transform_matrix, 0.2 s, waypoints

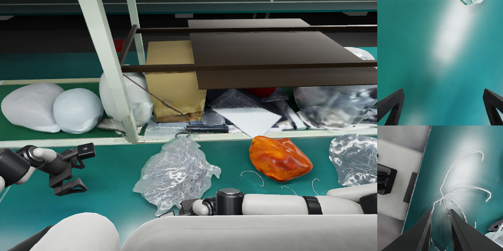R 243 66 16, -14 37 -92, 94 33 -1, 21. L 369 401 118, 13 -28 -95, -91 -42 0, 89. Base. Camera 63 59 672, 70 -1 -71, -1 -100 0
right matrix: -0.303 0.943 -0.135 0.243 0.869 0.332 0.366 0.066 0.390 -0.007 -0.921 0.016; gripper: 0.021
left matrix: 0.401 -0.906 0.133 0.369 -0.861 -0.422 -0.283 0.401 0.313 -0.001 -0.950 0.118; gripper: 0.089
base: 0.000 0.000 0.000

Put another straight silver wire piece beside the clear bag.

right matrix: -0.307 0.941 -0.140 0.241 0.865 0.337 0.371 0.070 0.397 -0.007 -0.918 0.019; gripper: 0.022
